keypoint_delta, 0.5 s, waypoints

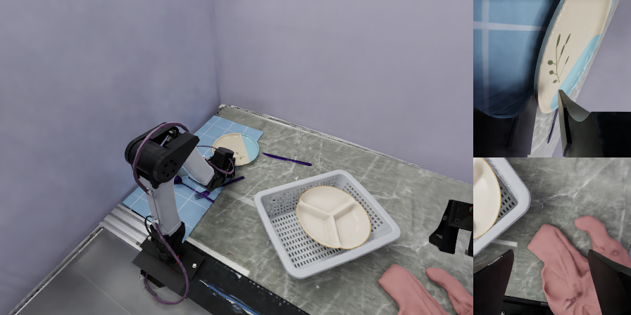R 470 470 185, 21 76 62, 95 -1 -31, 86. L -23 680 602, 6 56 83, 3 -83 56, 24. Camera 703, -1 73 68, 100 1 0

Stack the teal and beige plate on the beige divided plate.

R500500500496500501504500498 L500508505503524483503485509
